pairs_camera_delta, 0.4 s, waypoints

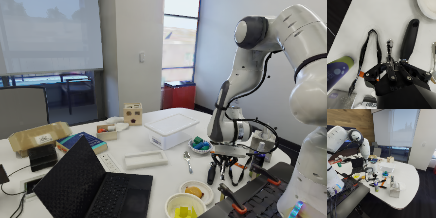R 303 313 1033, -4 94 34, -97 -11 20, 11. Camera 650, 4 -94 -34

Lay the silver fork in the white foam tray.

position x=-1 y=-54 z=-25 rotation rx=+0.1 ry=-0.2 rz=-0.1 grip=-11
